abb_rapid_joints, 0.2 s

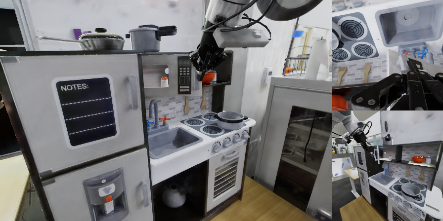R joints -122 31 117 -143 -61 148 51, 543 -50 283, 51 -9 -86, 20 98 1, 0. Camera 157 332 342, 80 -51 -30, -55 -84 -4
MoveAbsJ [-122.3,30.6,117.0,-143.3,-61.4,147.6,51.1], vmax, fine, tool0;
g_MoveTo 0.0;

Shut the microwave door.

MoveAbsJ [-114.6,29.5,107.4,-138.2,-59.1,149.0,43.2], vmax, fine, tool0;
